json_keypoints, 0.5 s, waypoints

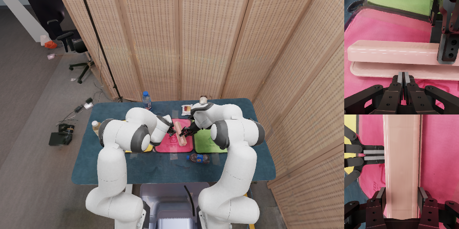R 508 -77 45, -20 68 -71, 19 -68 -71, 41. L 543 -6 42, 16 -54 -83, -95 -30 1, 1. Camera -116 -26 1214, 57 3 -82, 1 -100 -2
{"right": {"points": [532.2, -158.4, 130.0, 502.1, -56.5, 66.6, 513.7, -97.9, 23.6]}, "left": {"points": [524.2, 57.8, 141.1, 533.1, -9.6, 41.6, 553.4, -3.2, 41.4]}}

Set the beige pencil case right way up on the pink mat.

{"right": {"points": [538.4, -176.2, 113.8, 508.5, -76.3, 53.6, 511.7, -87.8, 36.5]}, "left": {"points": [529.4, 53.7, 142.9, 539.3, -14.8, 44.4, 558.5, -9.2, 44.5]}}
